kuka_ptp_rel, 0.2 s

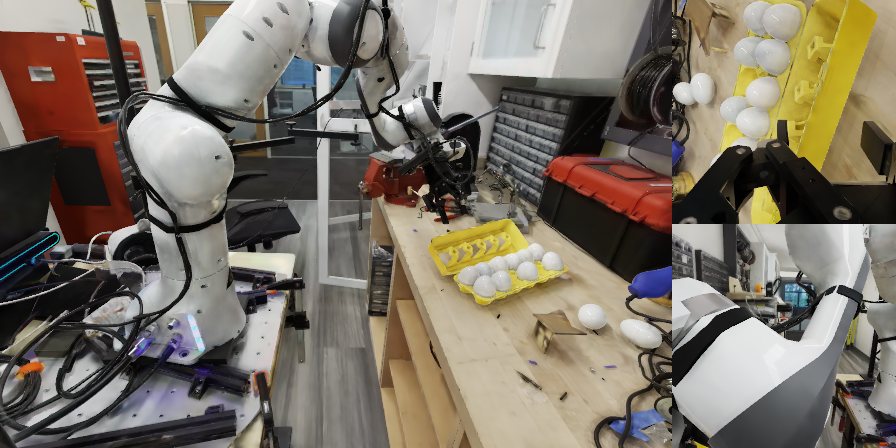R joints 35 43 10 -86 -48 99 27, 565 296 112, 21 -69 -69, -52 52 -68, 58. Camera 220 -484 467, 3 90 -44, 100 -3 2

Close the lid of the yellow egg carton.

PTP_REL {A1 1.51, A2 2.09, A3 -1.05, A4 2.13, A5 -0.26, A6 -1.61, A7 3.29}
GRIP(57.8)
